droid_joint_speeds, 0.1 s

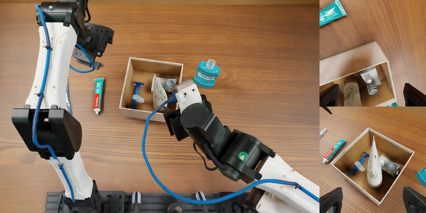R joints 54 66 58 -32 19 16, 249 -6 264, 70 39 -60, 48 -88 -1, 63. L joints -1 116 116 -79 12 -68, 427 207 205, 17 -22 -96, 90 -36 25, 69. Camera 31 37 927, 30 0 -95, 1 -100 0

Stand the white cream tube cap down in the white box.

[-0.01, 0.02, -0.01, -0.07, 0.00, -0.01, 0.28, 0.00, 0.00, 0.00, 0.00, 0.00, 0.00, 0.28]
